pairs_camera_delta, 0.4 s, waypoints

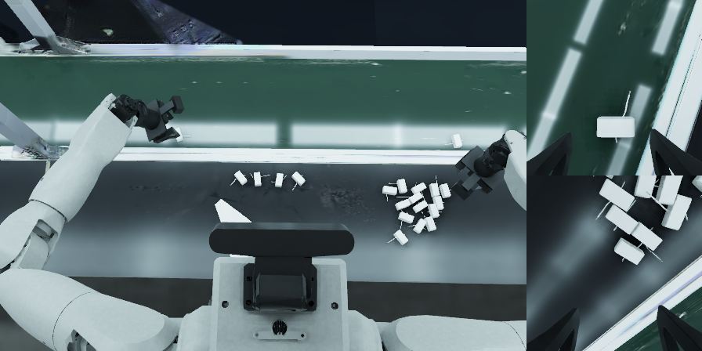R 554 10 1254, -2 35 94, -67 -70 25, 60. L -267 -145 1381, 47 11 88, 34 89 -30, 60. Camera 1327, -1 -32 -95

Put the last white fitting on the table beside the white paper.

R: position x=+0 y=+0 z=-1 rotation rx=+0.3 ry=-0.1 rz=-0.1 grip=+1 | L: position x=+4 y=+4 z=+5 rotation rx=-0.5 ry=+0.2 rz=+0.1 grip=+1
